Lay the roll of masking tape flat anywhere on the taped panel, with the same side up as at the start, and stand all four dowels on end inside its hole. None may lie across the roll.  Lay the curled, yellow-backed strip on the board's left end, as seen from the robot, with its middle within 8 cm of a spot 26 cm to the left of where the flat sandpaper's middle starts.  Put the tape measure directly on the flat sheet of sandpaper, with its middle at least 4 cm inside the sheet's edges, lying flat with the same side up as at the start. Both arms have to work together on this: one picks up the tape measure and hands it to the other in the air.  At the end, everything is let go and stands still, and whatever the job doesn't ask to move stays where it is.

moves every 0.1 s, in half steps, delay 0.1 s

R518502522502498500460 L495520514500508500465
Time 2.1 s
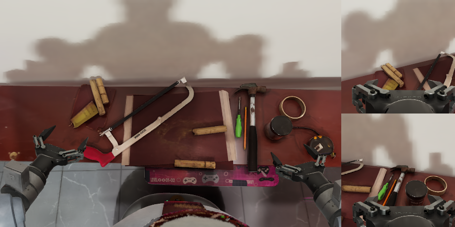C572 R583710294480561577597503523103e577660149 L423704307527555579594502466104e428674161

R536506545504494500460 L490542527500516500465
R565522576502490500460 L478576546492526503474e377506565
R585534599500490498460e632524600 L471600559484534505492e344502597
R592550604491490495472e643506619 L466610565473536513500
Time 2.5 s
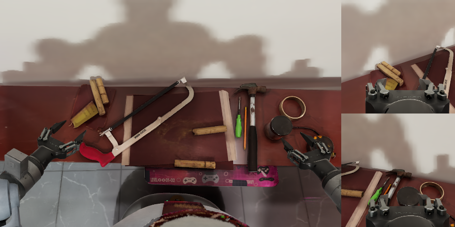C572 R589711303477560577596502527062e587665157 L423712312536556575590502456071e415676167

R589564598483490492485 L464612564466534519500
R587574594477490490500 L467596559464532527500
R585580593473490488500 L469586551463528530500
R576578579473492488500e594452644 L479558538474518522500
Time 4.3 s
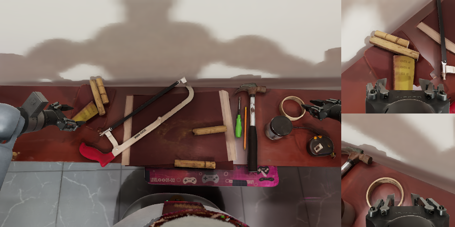C572 R620739340477582552591500540034e629657212 L414742330537587534568500426071e374666215

R496512504e509482511 L506512501
R502510504 L506510503e494494505
R501510506 L506510503e494492505
R499510506 L504510504
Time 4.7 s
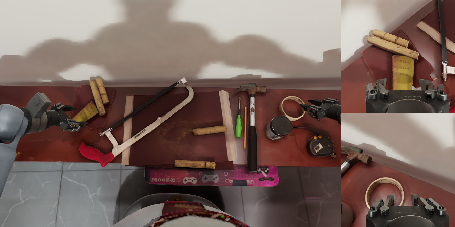C572 R619741341478583552591500540034e630656214 L415744330537587534568500426071e375667216

R494512505e505492510 L506510503
R494512505e507488511 L506510503
R500512504 L506510503
R499510506 L509510505e495494507
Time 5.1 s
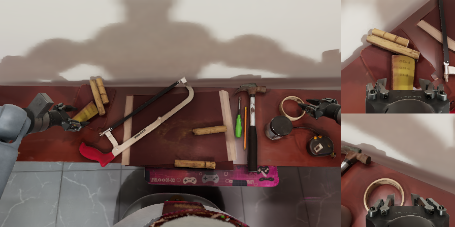C572 R619743342477582552591500540034e630655216 L416746331537587534568500426071e374667217

R497510506 L509508505e493490509
R496512504 L505508506
R496510502e505488508 L502508504
R496504500e509482507 L502508502
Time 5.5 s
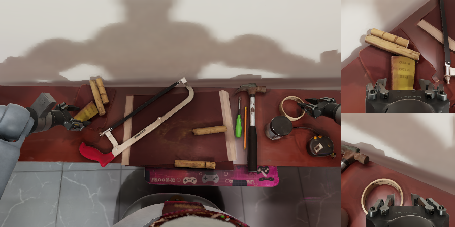C572 R618745343477582552592500540034e630656218 L417748332537587534568500426071e374666219

L502510500
L502510502e494492505
L502508502e492488505
L500500500
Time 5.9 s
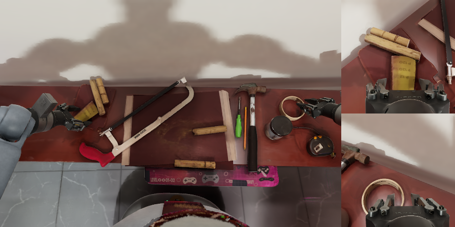C572 R618745343477583552591500540034e631654218 L418749332537587534568500426071e374666219

hold
hold
hold
hold
R500500502500500500465 L500500500500500500460
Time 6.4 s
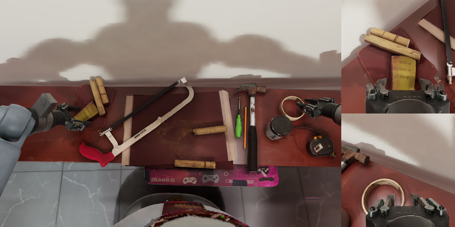C572 R618745343477583552591500540034e631654218 L417749332537587534568500426071e373665220

R500502502500500500465 L500502500500500500460
R500502500500500500477 L498502500500500500460
L494506501500498502460
L492506501500498502460
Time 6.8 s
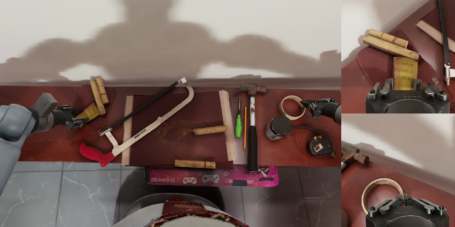C572 R618745344477582552591500540004e631654219 L419749332538586534567499426041e373665220

L494504501500498502460
L494504501500500502460
L494506499
L496506498
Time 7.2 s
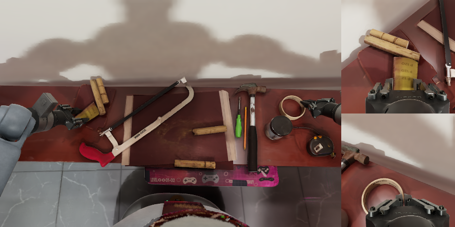C572 R618745344477582552591500540004e631654219 L418749332538586534567500426041e373664220

L496504498
R500474500 L492480499
R500446498 L490456499
R492396505 L456446506
R483368508 L422454507
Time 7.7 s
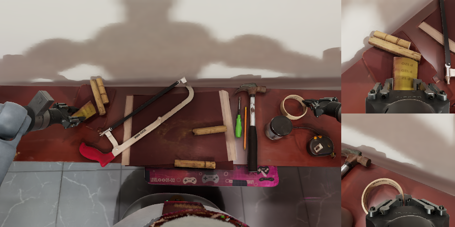C572 R618739343477583551592501540004e633650218 L415744332537587534567500426041e371661220

R437386512504492498497e522432502 L388476510e471440509
R395420512502488498497e511462515 L382492511e477450514
R362458505500484500497 L376502507
R358472509502484500497 L377502511
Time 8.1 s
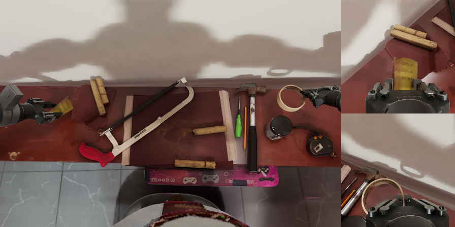C572 R604720344476583550590500543004e636640219 L395739335537587534567501425041e366652221

R357488499500486500497e507466552 L375498513
R361488495502486500497 L375500513
R360492489502486500497 L401524511
R356498485502486500497e494494563 L428548509
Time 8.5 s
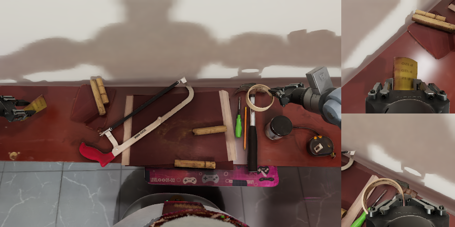C572 R580719344472583549587500550004e637636227 L374739336537587533566500425041e365649226

R357504477502484500497 L472552503
R359506473502484500497 L490536501
R362514464500486500497e480520566 L500520502
R364516462500486500497 L504514502
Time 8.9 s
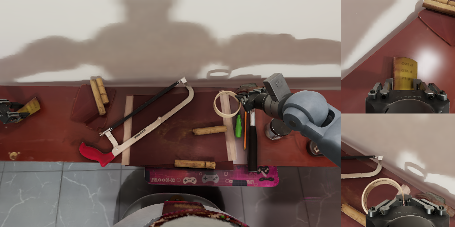C572 R548721339467583546581500558004e634639241 L364748337536587534568500426041e368655231

R368520458500486500497 L504506504
R369526452500488502497 L504502504
R373530447500488502497 L506500501
R374534443498488502497 L506500501
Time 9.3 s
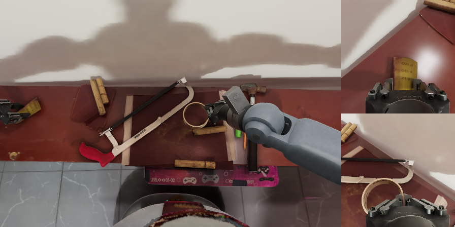C572 R522727331464582543576499565004e626648253 L364749338536587534568500426041e368656232

R403552455498490500497e453540553 L506500499
R431568466500492500497e460526546 L506500499
R477560490
R496544498
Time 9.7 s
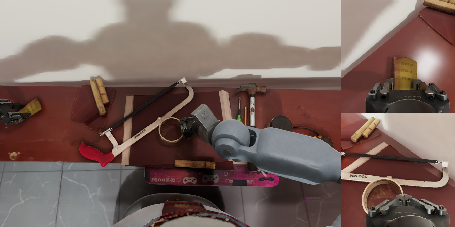C572 R504737323460582541572500570004e618657263 L364749338537587534568500426041e368656232

R506526503e496484520
R502518500e496474526
R505504508
R505500506
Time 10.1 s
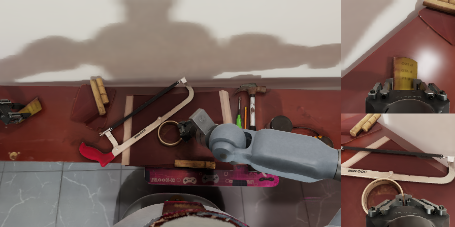C572 R503743322460582540571500570004e616655266 L365749338537587534567500426041e368656232

R505498506
R505498506
R504500504
hold
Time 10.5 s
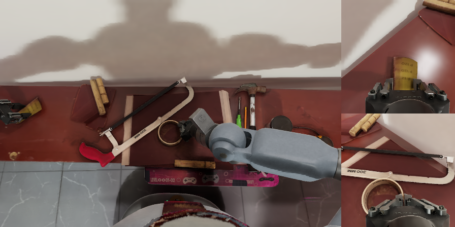C572 R503742323460582541571500570004e616655266 L365749338537587534567500426041e368656232

hold
hold
hold
R500500500500500500527 L500500500500500500521
R500500500500500500527 L500500500500500500521
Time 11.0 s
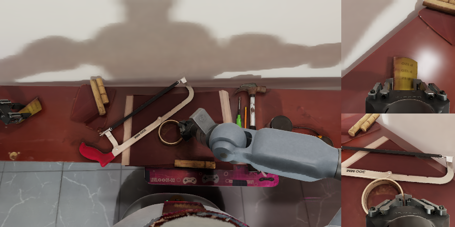C572 R504743323461582541572500570006e616655266 L365749338537587534567500426042e368656232

R500500500500500500521 L500500500500500500519
R500500500500500500505 L500500500500500500507
hold
hold
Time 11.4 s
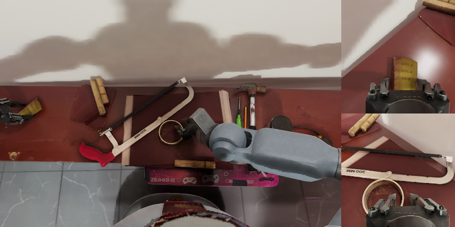C572 R504743323461582541572500570029e616655266 L365749338537587534567500426060e368656231

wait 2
R502476500 L502476500
R504450500 L504450500500498500500
R532426499504476504500 L532430501500480500500
R562418492507454507500e576378455 L570428498502464500500
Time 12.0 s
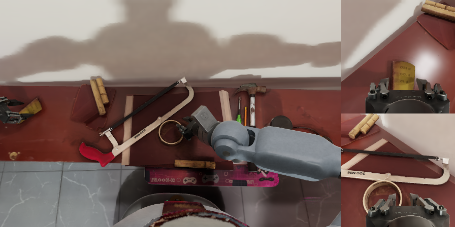C572 R505737323459582539569500572029e619650265 L366743338536586536571500430060e367653228

R606450494507444507500e576374431 L611452486502458500500
R612476492507436511500 L627468484502454498500
R632516492505432510500e533452443 L637480485504452496500
R644536497505432510500e514482473 L633484488504452500500e479436494
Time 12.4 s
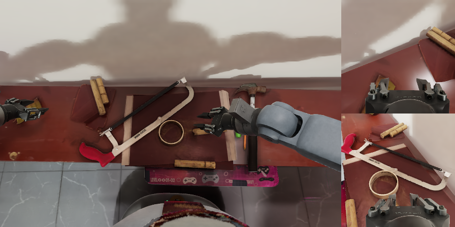C572 R518727320441577525540501592029e631632255 L381734337524585546589499455060e367651213

R633552500501442506500 L633500482500444502500e489476515
R613556506500456504500 L652516470498436500500e523564514
R565540504500472504500 L662518471500432500500
R545532504498484500500 L676520472502428498500e603696533
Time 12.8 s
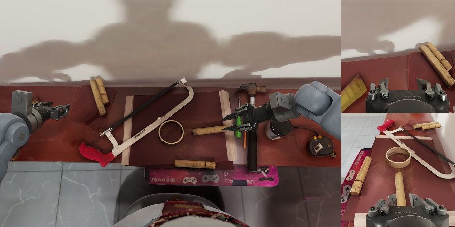C572 R543735318430571496494499600029e631631254 L402734337505583556599501489060e368651213

R516516501498492500500 L677522476502432498500e623696551
R504508504 L671518482502438498500e635680568
L637512487502456498500e606626565
L596506495502478496500e565566550
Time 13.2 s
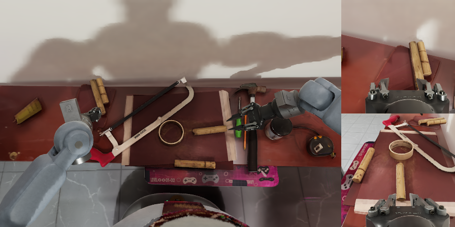C572 R547737319430571492489500599029e630633257 L425739333483582555596501529060e384678218

R498502498 L529500505502492500500
R498500498 L500500504
L496498502
hold
